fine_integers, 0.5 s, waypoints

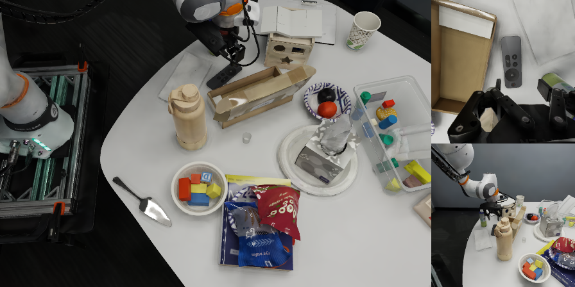R 542 215 99, 2 3 -100, -59 81 1, 68. Camera 468 -476 909, 3 43 -90, 100 -6 0
54207,21499,9875,-9604,29579,371,6793

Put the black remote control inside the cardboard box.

54091,21025,7378,-11148,29353,4,6771
